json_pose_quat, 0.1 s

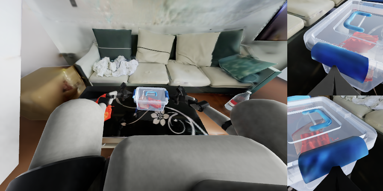R 547 -161 138, 50 80 -32, 85 -53 -1, 0. L 577 159 144, 38 -87 -32, -92 -40 -2, 0. Base. Camera 64 58 644, 70 0 -71, -1 -100 0
{"right": {"position": [0.547, -0.161, 0.138], "rotation": [0.284, -0.713, -0.390, -0.509], "gripper": 0.000}, "left": {"position": [0.577, 0.159, 0.144], "rotation": [0.313, 0.678, -0.449, 0.491], "gripper": 0.000}, "base": [0.000, 0.000, 0.000]}

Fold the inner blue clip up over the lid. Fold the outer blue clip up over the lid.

{"right": {"position": [0.548, -0.157, 0.145], "rotation": [0.287, -0.710, -0.390, -0.511]}, "left": {"position": [0.577, 0.155, 0.151], "rotation": [0.311, 0.676, -0.449, 0.494]}}
